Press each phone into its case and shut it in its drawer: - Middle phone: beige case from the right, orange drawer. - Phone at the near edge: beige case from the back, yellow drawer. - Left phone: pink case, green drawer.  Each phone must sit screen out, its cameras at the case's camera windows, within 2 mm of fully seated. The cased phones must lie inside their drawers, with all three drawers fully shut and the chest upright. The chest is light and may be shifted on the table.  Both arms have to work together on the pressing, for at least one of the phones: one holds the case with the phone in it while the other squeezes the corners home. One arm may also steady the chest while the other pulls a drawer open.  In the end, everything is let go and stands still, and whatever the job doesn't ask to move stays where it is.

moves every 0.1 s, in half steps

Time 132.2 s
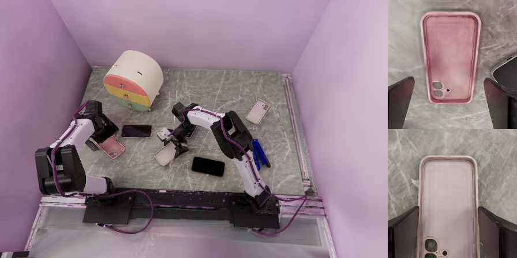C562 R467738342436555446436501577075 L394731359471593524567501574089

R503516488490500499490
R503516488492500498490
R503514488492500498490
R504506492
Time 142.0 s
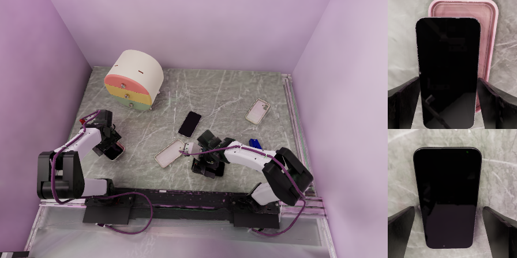C562 R511745331462592508523501597089 L396736355460588527566507575072

L504486532516506497490
L501488524514502497490
L501492516510500499490
L498494508
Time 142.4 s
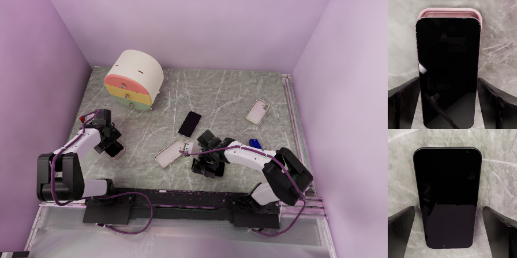C562 R511745331462592508523501597089 L396734358461586533567502574072

hold
hold
hold
hold
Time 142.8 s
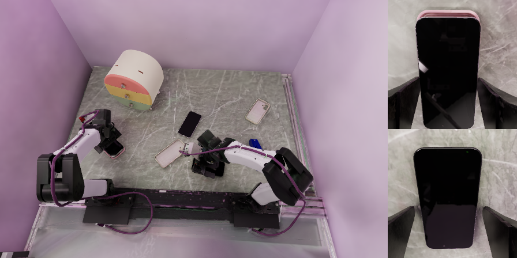C562 R511745331462592508523501597089 L396734358461586534567501574072

R500500500498498500468 L494504502500500504490
R500500500498500500468 L488506509504500508490
R500500500500500500476 L488506509502500506490
R502500500500500498486 L490504505
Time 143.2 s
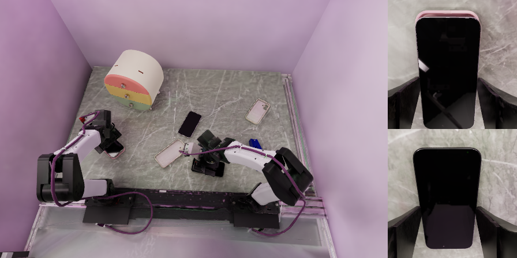C562 R510745331461592507523502597072 L396735359461585535567500574072

R502500500500500498486 L490504505
R502500502500500498486 L492510504
R504478498 L492510502
R506454496498500496490 L492510498
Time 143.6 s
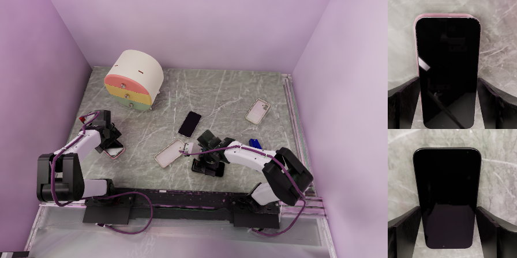C562 R511745331462592507523502597072 L396735359461585536568499574072

R504432498498498498490 L492508496496498504490
R494412504502496502490 L492508496496498504490
R453428523506472506490 L492506498496498504490
R418452533506446506490 L492506498496498504490
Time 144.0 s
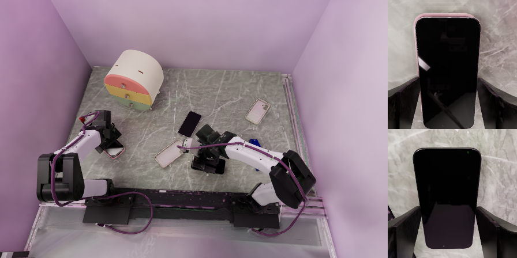C562 R510736331463593505522503598072 L396735359461585536568499574072

R386480542502422504490 L492506498496498504490
R372498543500408504490 L492506498
R370498543500402504490 L494502500
R370492541502400508490 L496500500
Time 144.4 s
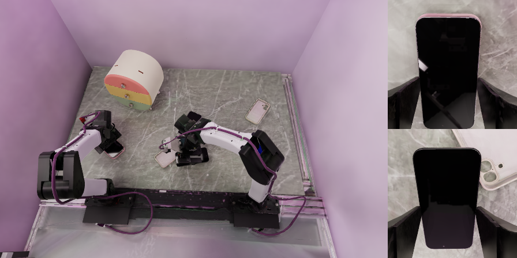C562 R492737337465593490485505599072 L395736359460585535567501574072

R376490537502404508490
R388490532500408508490
R423504518498432504490
R454516507498452502490
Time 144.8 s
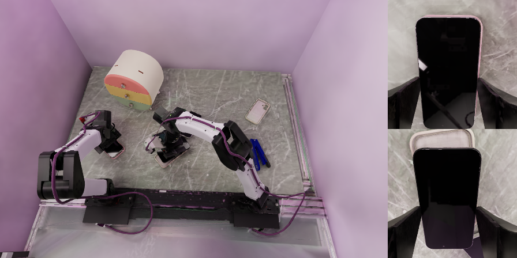C562 R473738344468592478447502584072 L395736359459585534567502574072

R487512491496472500490
R499500488496482500490
R496488492498490504490
R492482496500492506490
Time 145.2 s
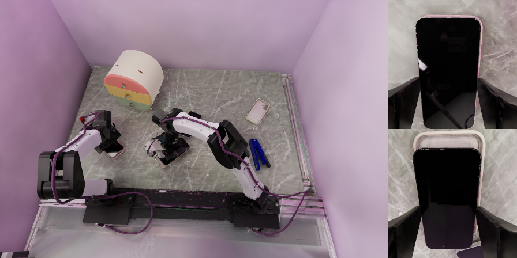C562 R473741343473592473439505579072 L395736359459585534567502574072

R490484497500494506490
R490484497500494506490
R492484496500496506490
R494486498
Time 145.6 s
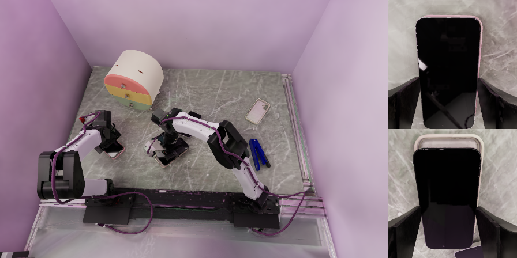C562 R472741343472592472437504577072 L395736359459585534567502574072

R496488498
R498490500
R498490502
R498490502
R498490502
R498492502
R498490502
R500492502
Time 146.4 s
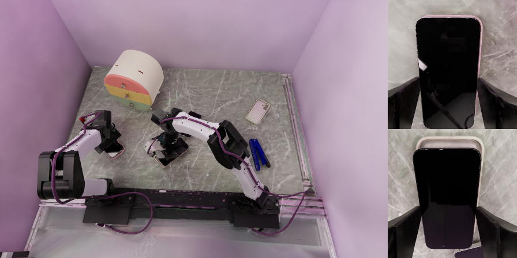C562 R472740343471592472436504577072 L395736359459585534567502574072

R500492502
R500496500
hold
R502504500
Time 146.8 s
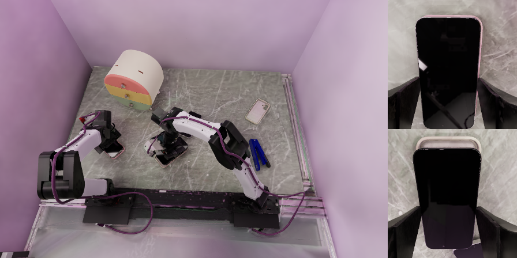C562 R472739343470592473436502577072 L395736359459585534567502574072

R502504500
R502504500
R502504500
R502504500
R502504500
R494510496 L500500500500500500519
R486516493504500500490 L500500500500500500519
R488514493 L500500502500500500517
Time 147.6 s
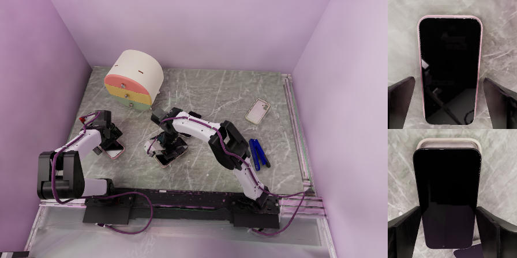C562 R471739342470592473436502577072 L395736359459584534567502574088

R490514495
R498520500 L504468508504510504500
R504524506 L507436516508520506500
R506524506 L516430545523544515500
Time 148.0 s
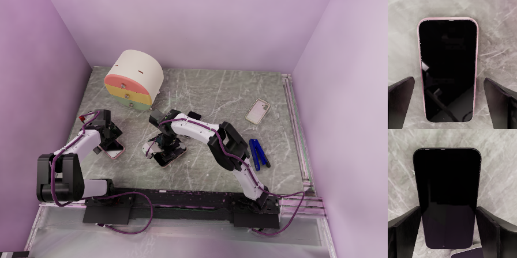C562 R469739341470591473435501576072 L395732361459583539570501572089

R508522504 L528436571535564522500
R506520504 L538464578537578524500
R506518504 L542486576537586526500
R506516506 L546490578541588522500
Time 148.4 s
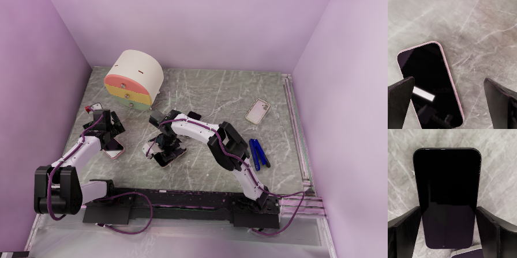C562 R469740341470591473435501576072 L398725370466571561587499550089

R506516506 L553480587551592519500
R506516506 L557468595559594513500
R506512504 L555462597563594509500
R504510504 L557462593562596505500
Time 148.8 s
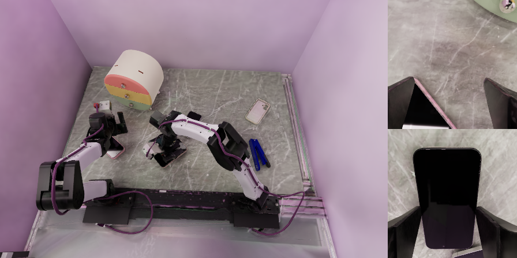C562 R469741341470592474436501577072 L404725381489556582599499514089

R502508502 L567460586564600502500
R502506502 L560466569556586501500
R502506500 L553472553546572499500
R502504500 L544470532536552500500
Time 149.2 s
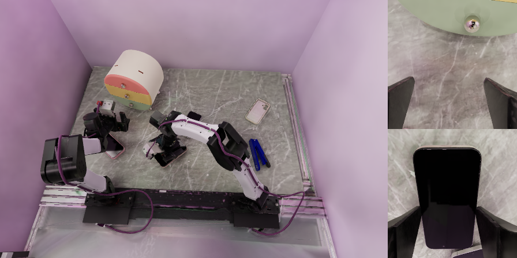C562 R470741342470592475436500577072 L410726392523538590597498476089

R502504498 L533466518528536500500
R502504498 L525462513522524501500
R502504498 L517470509516516501500
R502504498 L512478505510512499500
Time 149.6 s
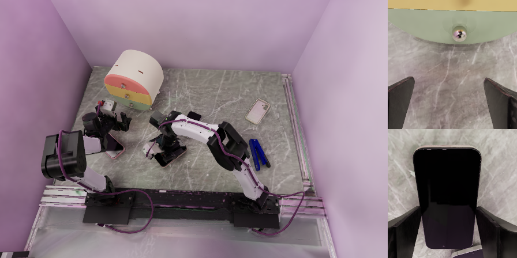C562 R470741342470592475436500577072 L413723394530532590595500468089

R502504498 L510482505508510500500
R502504498 L508486504508508500500
R502504498 L504488504506506500500
R502504498 L502492504
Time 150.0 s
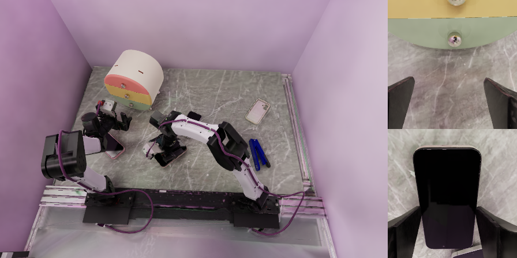C562 R470741342470592475436500577072 L414721394534529590594501465089

hold
hold
hold
L498504500
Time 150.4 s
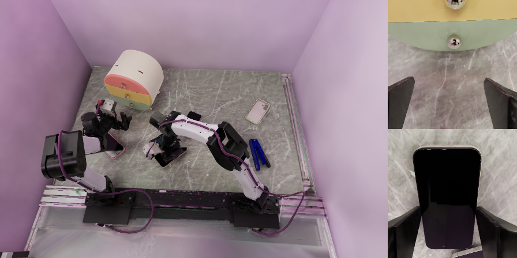C562 R470742342470592474436501577072 L414720394535527590593501464089

L498504500
L498504500
L498506498
L498506498
L500506498
L500506498
L498506498
L498504498
L500504498
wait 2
R515476483 L509510520500494500460
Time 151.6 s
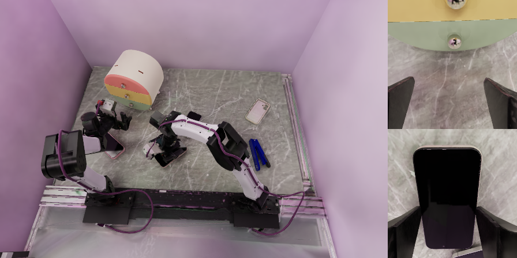C562 R470742342470592474436501577072 L414720395535528590593501464089

R528452466498500498490 L520516543500488500460
R545442447 L529520556500488500466
R555428435500500502490 L533510560504490500493
R560428427 L519492557508490498500
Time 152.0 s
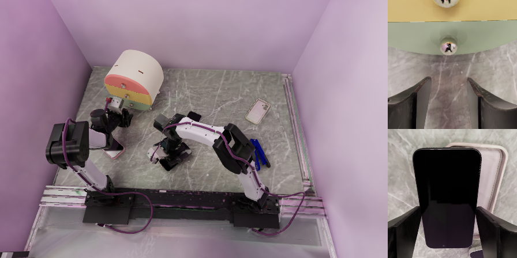C562 R478739334473592472436504576072 L418727401532532589594501466045

R558430427504502506490 L511486553508490498500
R551440435504502508490 L511482551508494498500
R545450439504502506490 L517482549508496498500
R524462465504502506490 L514486533506498496500
